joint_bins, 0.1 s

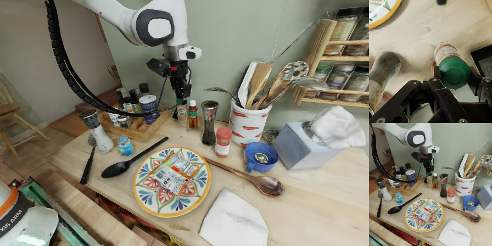R joints 8 15 -28 -113 11 128 3, 574 -193 169, 1 1 -100, 52 86 2, 41. Camera 106 -493 449, 68 43 -59, 48 -87 -8

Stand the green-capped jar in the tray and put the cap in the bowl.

128 128 128 128 128 128 128 2
